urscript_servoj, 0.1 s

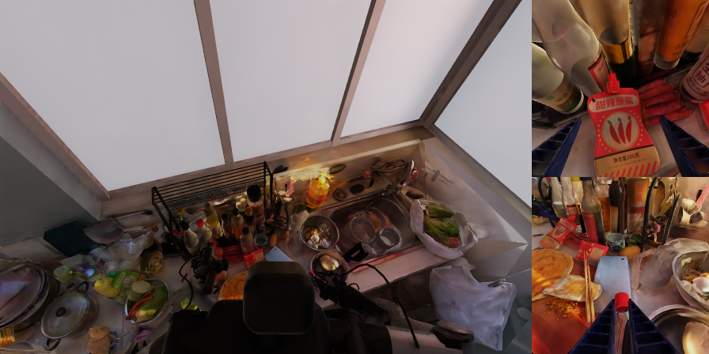R joints 25 -90 30 -127 -49 -26 -95, 264 -210 151, 65 68 -34, 72 -69 0, 17. L joints 10 43 -19 -144 -2 70 50, 353 245 124, 77 1 -64, -7 -99 -10, 95. Camera -50 6 1248, 62 -1 -79, -1 -100 1
servoj([0.4399, -1.5786, 0.5297, -2.2230, -0.8477, -0.4468, -1.6561]) # right
rq_move(214) # right
servoj([0.1677, 0.7578, -0.3393, -2.5121, -0.0418, 1.2222, 0.8782]) # left
rq_move(20) # left

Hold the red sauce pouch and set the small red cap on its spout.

rq_move(255) # right
servoj([0.1088, 0.7167, -0.3494, -2.5008, -0.0117, 1.3406, 0.8699]) # left
rq_move(17) # left
